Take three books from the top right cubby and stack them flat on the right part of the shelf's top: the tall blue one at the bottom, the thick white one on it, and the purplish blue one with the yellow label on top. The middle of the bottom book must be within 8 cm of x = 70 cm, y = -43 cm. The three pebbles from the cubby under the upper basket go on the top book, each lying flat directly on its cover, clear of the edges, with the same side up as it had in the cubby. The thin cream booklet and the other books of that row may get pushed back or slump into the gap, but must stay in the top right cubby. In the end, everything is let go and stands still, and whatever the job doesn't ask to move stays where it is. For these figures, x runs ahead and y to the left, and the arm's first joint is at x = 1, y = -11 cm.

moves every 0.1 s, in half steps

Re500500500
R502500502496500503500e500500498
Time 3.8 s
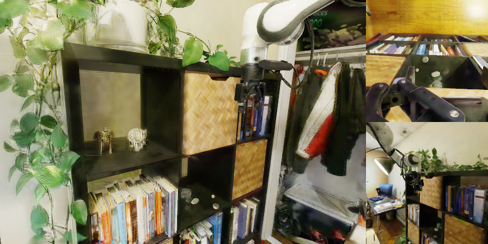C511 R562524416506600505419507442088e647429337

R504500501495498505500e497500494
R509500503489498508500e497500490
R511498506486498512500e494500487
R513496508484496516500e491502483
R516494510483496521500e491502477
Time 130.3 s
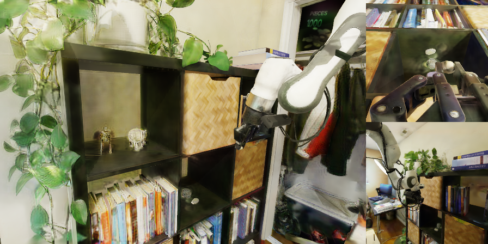C511 R558559423481595526419500441021e640429348

R504494499
hold
hold
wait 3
R510480511502502500490
R519458521504504501490
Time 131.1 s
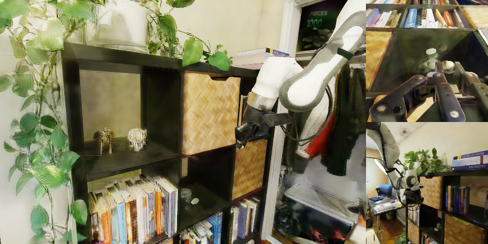C511 R559558423481594527419500442021e642429346

R536420537507510503490
R548390549511512504490
R557368554513514504490
R559358556515516506490
R561356558515516506490
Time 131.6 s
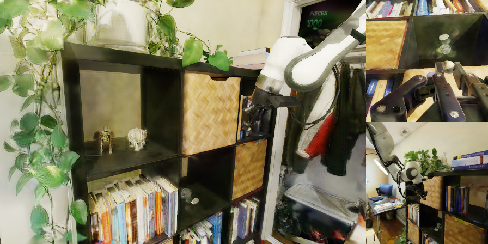C511 R568539432481592534414501449021e653429337

R561360560515516504490
R564362563515516504490
R567362567514516502490
R567364571514516502490
R567364573516516502490
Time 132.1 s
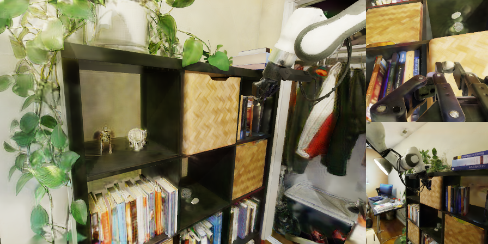C511 R579515442480589542409499458021e664432326

R568364575516518500490
R568364575516518500490
R568362577516518498490
R566362579516518498490
R568362579518518497490
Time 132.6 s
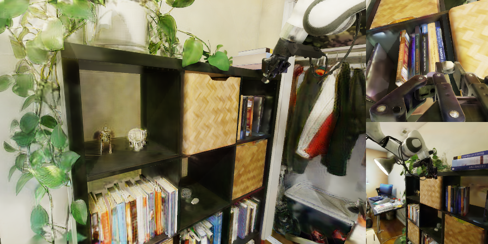C511 R591490453481584550406499467021e669434321

R567364581518518497490
R569364581516518498490
R569364581516520498490
R567362581516520498490
R567362583516520498490
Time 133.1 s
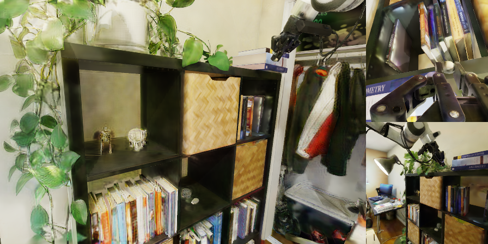C511 R603466463484579559403497477021e669434321

R562368590516520496490
R559374596514520496490
R549392612511518494490
R541406623511516492490
R526434634509514493490
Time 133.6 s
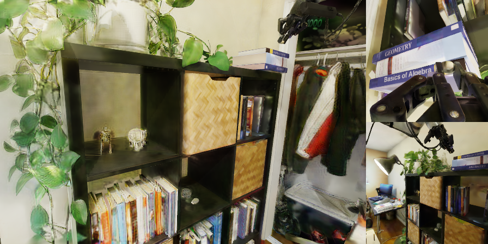C511 R613445475487574566401496485021e666432327

R512456636505510491490
R501470627503508493490
R491482627503506493490
R485488628503504495490
R483490630503502495490
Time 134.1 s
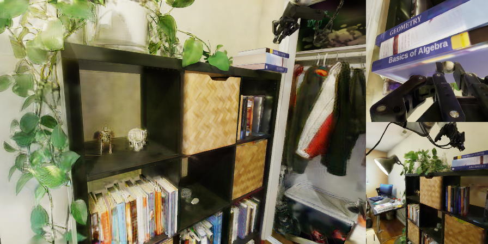C511 R615443493491575566401498489021e658429341

R484490608505502495490
R484490610505502495490
R481490606508502497490
R483490604508500497490
R486492599508502497490
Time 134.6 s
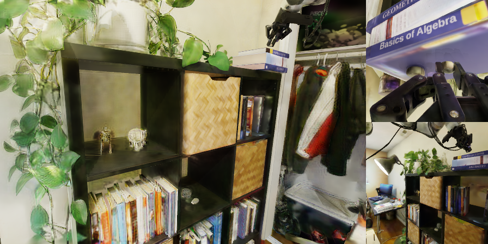C511 R614443506491575565401498489021e651429352

R487492579507502495490
R489502562507502495490
R489508550508500497490
R492514542508500497490
R493514537506500497490
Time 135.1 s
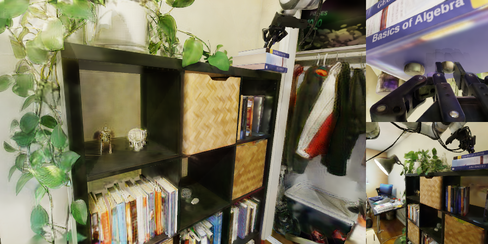C511 R613445512492575566401499489021e647430357

R493516535506502497490
R493518531506500499490
R492518529508500499490
R494520527508500499490
R495518523506500499490
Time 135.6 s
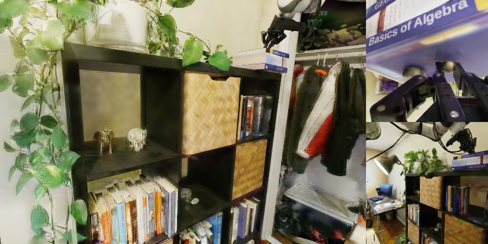C511 R613448514492575566401499489021e647430358

R495512521506502499490
R495506521506502499490
R495504521508502499490
R495504521508502499490
R495504521506502499490
